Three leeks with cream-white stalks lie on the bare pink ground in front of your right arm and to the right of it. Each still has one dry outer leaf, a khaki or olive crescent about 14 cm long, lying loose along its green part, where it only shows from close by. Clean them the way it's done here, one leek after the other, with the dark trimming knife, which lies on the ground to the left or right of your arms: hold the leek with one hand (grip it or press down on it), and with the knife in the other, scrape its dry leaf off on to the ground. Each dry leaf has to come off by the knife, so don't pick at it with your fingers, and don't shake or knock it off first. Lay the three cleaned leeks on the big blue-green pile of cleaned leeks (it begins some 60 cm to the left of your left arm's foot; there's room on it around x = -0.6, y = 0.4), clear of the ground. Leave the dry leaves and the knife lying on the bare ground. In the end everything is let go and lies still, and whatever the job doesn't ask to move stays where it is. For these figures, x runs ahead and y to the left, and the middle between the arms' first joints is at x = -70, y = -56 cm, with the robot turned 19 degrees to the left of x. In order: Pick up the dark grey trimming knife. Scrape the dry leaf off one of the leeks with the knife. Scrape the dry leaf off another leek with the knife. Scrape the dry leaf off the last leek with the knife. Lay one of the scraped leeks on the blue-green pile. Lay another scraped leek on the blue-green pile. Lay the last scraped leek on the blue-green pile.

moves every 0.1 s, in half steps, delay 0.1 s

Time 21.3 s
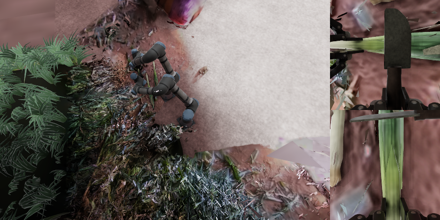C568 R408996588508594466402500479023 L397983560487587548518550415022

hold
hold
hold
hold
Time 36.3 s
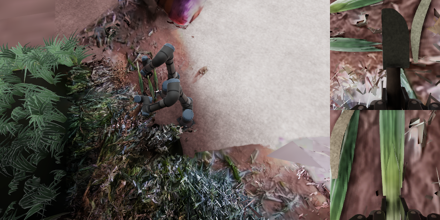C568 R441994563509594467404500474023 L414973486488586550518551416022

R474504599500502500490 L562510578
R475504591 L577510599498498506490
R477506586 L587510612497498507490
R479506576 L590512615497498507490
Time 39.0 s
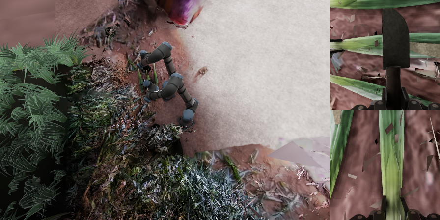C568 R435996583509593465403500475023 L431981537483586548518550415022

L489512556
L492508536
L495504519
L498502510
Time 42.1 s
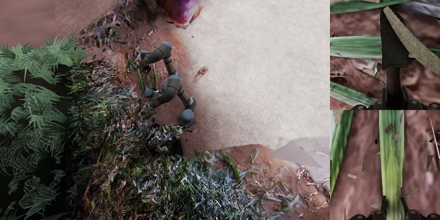C568 R435996583509593465403500475023 L438990509484586548518550415022

L535496368
L533498367
L535498368
L535500368
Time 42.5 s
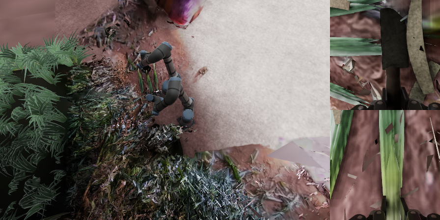C568 R435996583509593465403500475023 L442990493484586548518550415022

L535500368
L527482399
L520464428
L510432463
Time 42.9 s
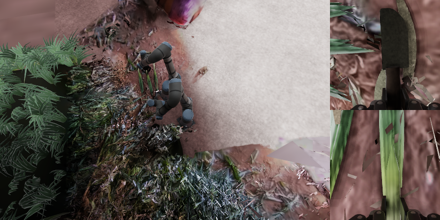C568 R435996583509593465403500475023 L445989479484586548518550415022

L504406489
L501404503
L497408507
L497434507
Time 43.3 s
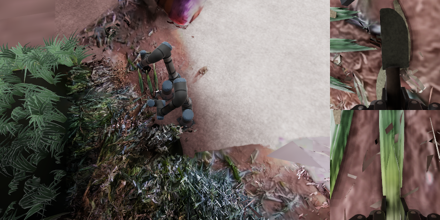C568 R435996583509593465403500475023 L446980476484586548518550416022

L500456506
L499476504
L499486502
L500492500
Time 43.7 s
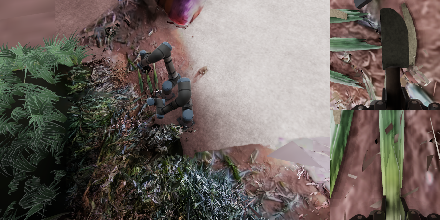C568 R435996583509593465403500475023 L446974476484586548518550416022

L500496500
hold
hold
hold
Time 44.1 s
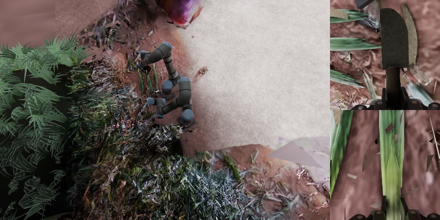C568 R435996583509593465403500475023 L446973476484586548518550416022

hold
R498494506
R496490509
R493488519
R490488526
R486490535500502500490
R481492544502504501490
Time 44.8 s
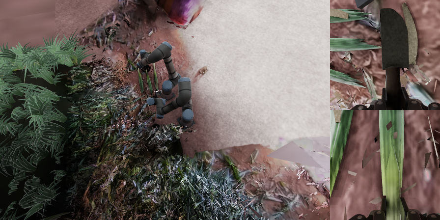C568 R434995585509593465403500475023 L446973476484586548518550416022

R474492550502506501490
R469494552502508501490
R464496553502508501490
R462498554502510501490
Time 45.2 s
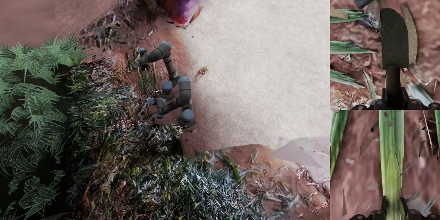C568 R431994590508593465403500477023 L446973476484586548518550416022

R461500549502510501490
R461502545502510501490
R469506535503508499490
R474510528503506499490
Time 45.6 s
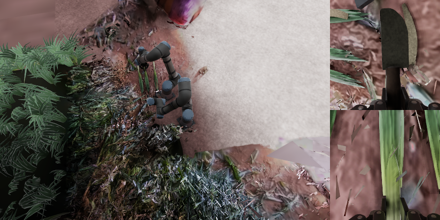C568 R427994596506594466402500481023 L446973476484586548518550416022

R482508519
R489506511
R493502506500502500529
R496500505500502500529
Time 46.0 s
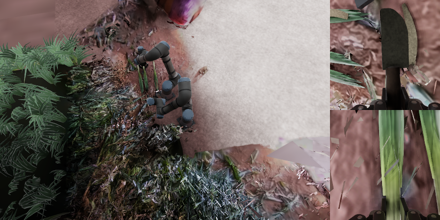C568 R424995598506594466401500483023 L446973476484586548518550416022

R497500503500500500529
R499498502500500500529
R500498500500500500522
R502500501500500500508
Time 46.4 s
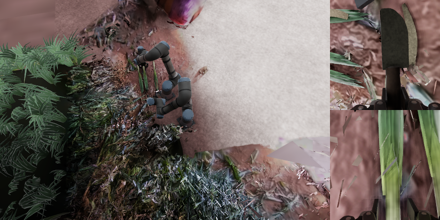C568 R424995599506594466401500483048 L446973476484586548518550416022

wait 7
R499478502
R498458506
R505422510
R510392519
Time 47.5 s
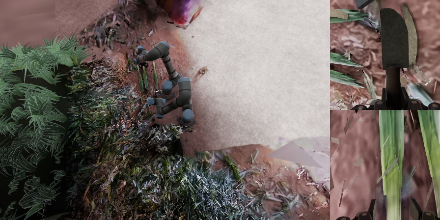C568 R424994599506594466401500483051 L446973476484586548518550416022

R546384520
R577384522
R617412518
R646440512
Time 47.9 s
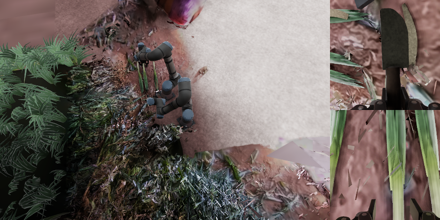C568 R429981601506594466401500483051 L446973476484586548518550416022

R656466508500502500500
R656484503
R633494501
R608498499
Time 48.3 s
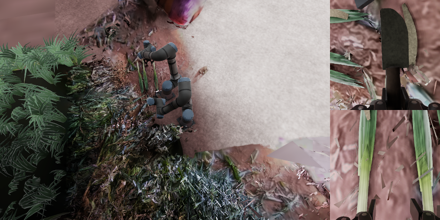C568 R446975603506594466401500484051 L446973476484586548518550416022

R574500499
R546500499
R524500499
R511500500
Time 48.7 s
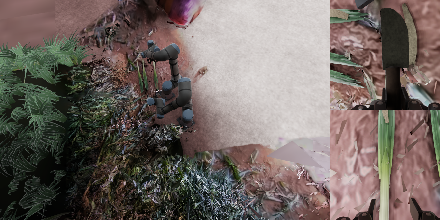C568 R456975603506594466401500484051 L446973476484586548518550416022

R504500500
hold
hold
R496498500
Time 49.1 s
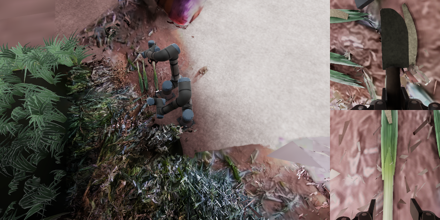C568 R458975603506594466401500484051 L446973476484586548518550416022

R496498500
R496500500
R496500500
hold
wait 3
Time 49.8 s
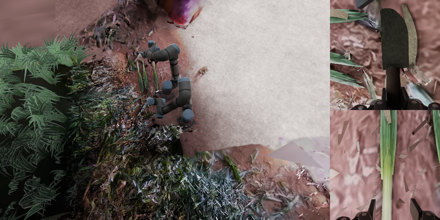C568 R457975603506594466401500484051 L446973476484586548518550416022

hold
R504518495
R507534488500502500500
R513564479500504500500
R518588471
R517592468500506500500
R517590468
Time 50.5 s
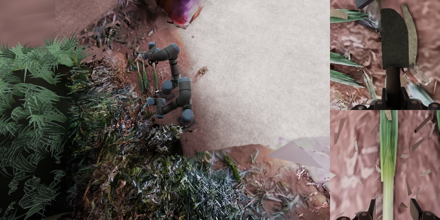C568 R458982601505594466401500485051 L446973476484586548518550416022

R514578471
R510570474
R507558477
R505552481
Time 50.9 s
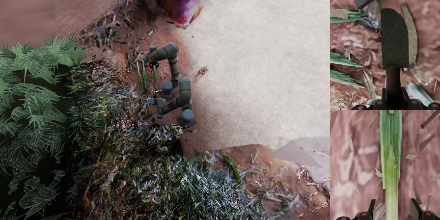C568 R460992597504594466401500487051 L446973476484586548518550416022

R503536486
R504524491
R502514494
R501508496
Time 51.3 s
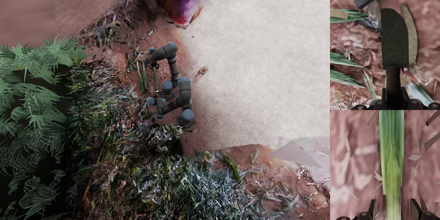C568 R460996596504594466401500487051 L446973476484586548518550416022

R501504496500500500460
R501502498500500500460
R501500498500500500460
hold
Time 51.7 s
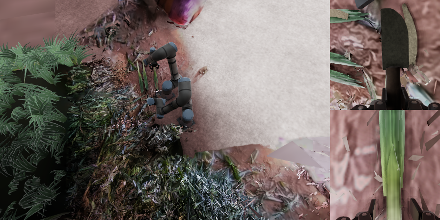C568 R460997595504594466401500487045 L446973476484586548518550416022

R500498500500500500461
R500498500500500500475
R500498500500500500478
R500498500500500500478
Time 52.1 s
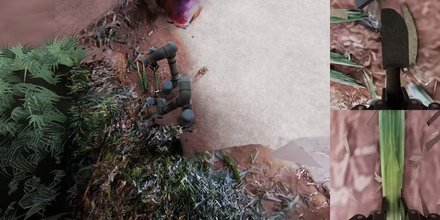C568 R461997595504594466401500487023 L446973476484586548518550416022

R500498500500500500478
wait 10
R497496501 L498500516
R496494500 L496502531500502500490
R490490498500504500490 L493504562499506502490
R486488497 L490508586499510502490
R481490495500508500490 L486510613499514502490
R476492495500510500490 L485510632499516502490
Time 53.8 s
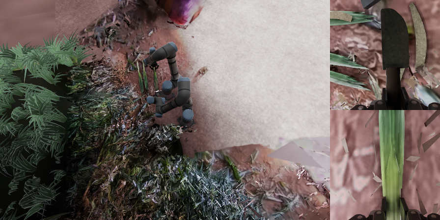C568 R460996595504594466401500488023 L445973483484586548516550415022

R472494493500510500490 L482512643499518502490
R471496493500512500490 L482512650499518502490
R472498493500510500490 L482514654499518502490
R472500493500510500490 L482514654499518502490
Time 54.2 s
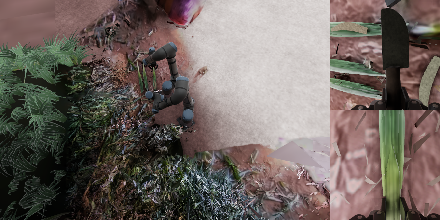C568 R457995594503594466400500492023 L443974499487586549510550414022

R478502496500508500490 L484514649500516500490
R483504495500506500490 L485512640500516500490
R488508497 L489510616500514500490
R493510497 L490510595500512500490
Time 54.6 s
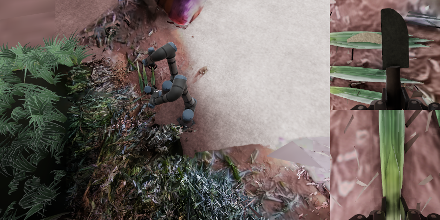C568 R454995594502594466400500496023 L441976517490586550503550414022

R496508499 L494508564500508500490
R499506497 L497506540
R501504498 L500506522
L500504511
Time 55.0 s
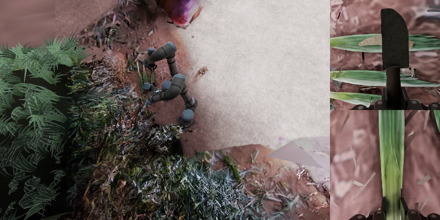C568 R453996594501594466400500496023 L440976526492586550500550414022

L500504504
hold
hold
hold
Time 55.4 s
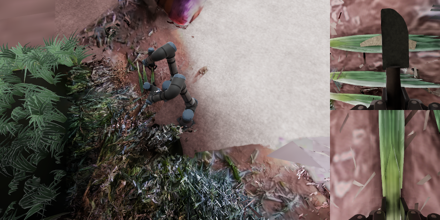C568 R453996594501594466400500497023 L440977527492586550499550414022

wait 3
L501504520
L499508540
L499514568
L496516591
L496518604
L496520613499500497490
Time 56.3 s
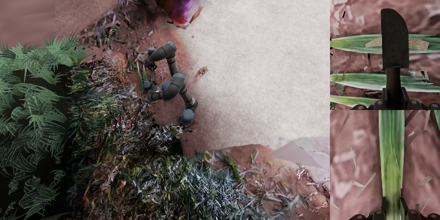C568 R453996593501594466400500497023 L440978533492586550500550413022

L497522617
L496522619
L496524619
L497522617
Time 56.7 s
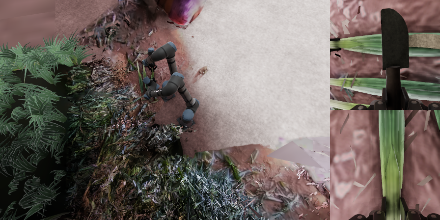C568 R453996593501594466400500497023 L439981547493587550500550413022

L498520604
L498518592
L500512565
L500508543
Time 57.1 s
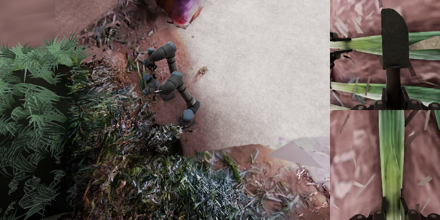C568 R453996593501594466400500497023 L439983559493587549500550413022

L499504523
L499502513
L500500506
hold
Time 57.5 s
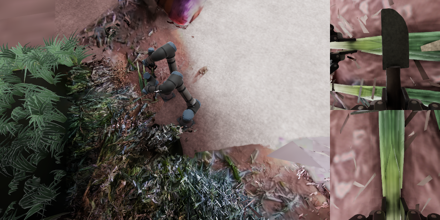C568 R453996593501594466400500497023 L439984563493587549500550413022

hold
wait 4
L499510502
L500518506500500504490
L500524504
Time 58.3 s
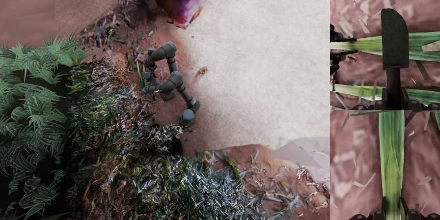C568 R453996594501594466400500497023 L439984564493587549500550413022

L499526502
L500524496
L502524490
L501518475
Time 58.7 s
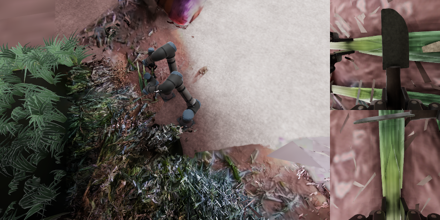C568 R453996594501594466400500497023 L439987564492586550499550413022

L501512460
L499506442
L501502427
L501500406
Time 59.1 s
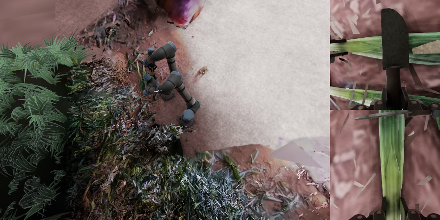C568 R453996594501594466400500497023 L439989560492586550499550413022

L502498391
L503498379
L503496372
L505496369
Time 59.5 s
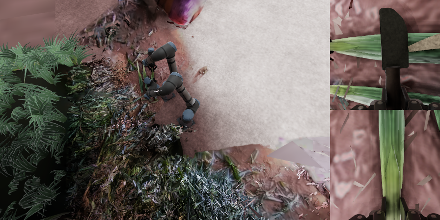C568 R453996594501594466400500497023 L439990548492587549499550413022

L503496366
L503496366
L503496366
L503496366
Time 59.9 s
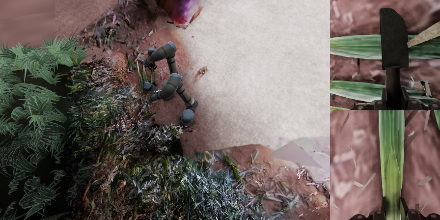C568 R453996594501594466400500497023 L440990532492587549499550413022

L503494366
L505494367
L505496367
L506496365
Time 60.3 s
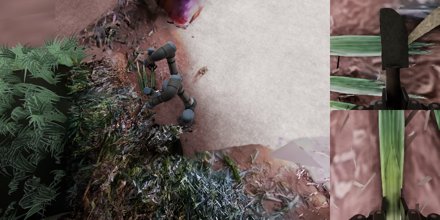C568 R453996594501594466400500497023 L440989516492586550499550413022

L506498365
L506498365
L506498365
L505478401
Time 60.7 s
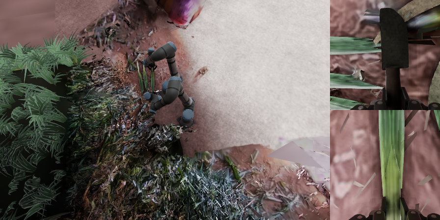C568 R453996594501594466400500497023 L441989500492586550499550413022

L502460434
L502430468
L501406492
L501404503
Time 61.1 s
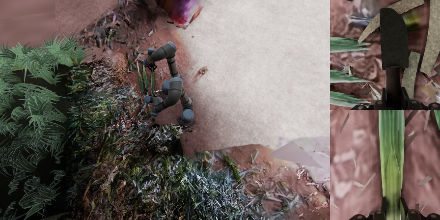C568 R453996594501594466400500497023 L441985491492586550499550413022

L497408507
L500434506
L500456506
L499476502
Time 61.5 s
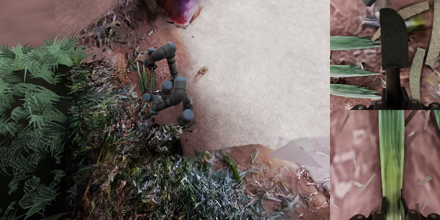C568 R453996594501594466400500497023 L441975491492586550499550413022

L499486502
L500492500
L500494500
hold
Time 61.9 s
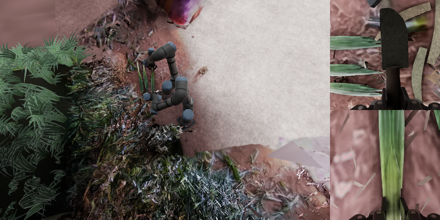C568 R453996594501594466400500497023 L441973491492586550499550413022

hold
hold
hold
hold
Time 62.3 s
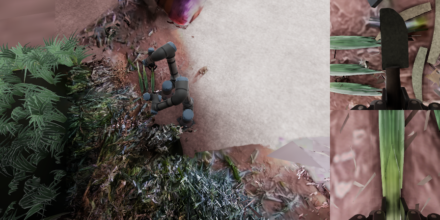C568 R453996594501594466400500497023 L441972491491586550499550413022

hold
L500506517
L499510536
L497516572501500503490
L496522602500500504490
L497530634500502506490
L496534657500502506490
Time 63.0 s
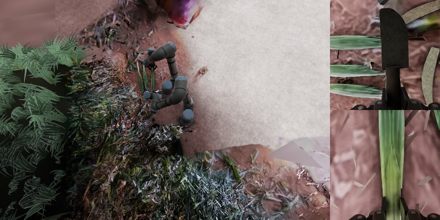C568 R453996594501594466400500497023 L441974498491586550499550413022

L496546651500502506490
L497554639
L500564599
L500572565
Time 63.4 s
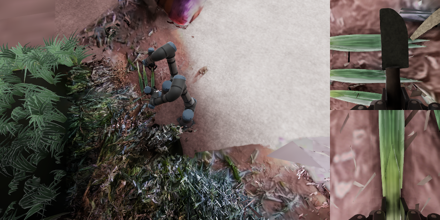C568 R453996594501594466400500497023 L440979516489586550497550413022

L500566532
L500556511
L501544498
L502532490
